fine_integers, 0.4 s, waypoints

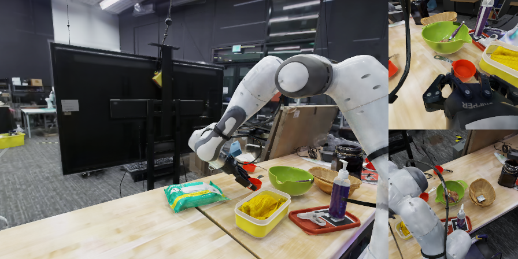R 460 -83 47, -57 -59 -57, -70 71 -3, 60. Camera -20 613 429, 79 -59 -18, -60 -80 3
45975,-8288,4658,8210,-20650,4700,6042

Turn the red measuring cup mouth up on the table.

45692,-7820,2100,8409,-20017,4672,1993
